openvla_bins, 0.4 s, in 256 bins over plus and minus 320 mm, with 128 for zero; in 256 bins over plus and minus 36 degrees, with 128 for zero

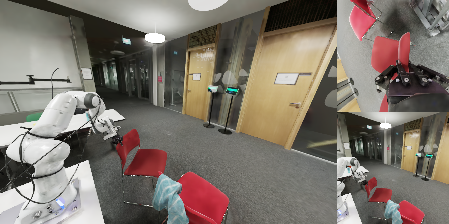R -514 365 1148, 43 89 16, -90 44 -4, 22. Camera 1439, 2 -95 -30

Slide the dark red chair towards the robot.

124 128 128 129 131 129 0
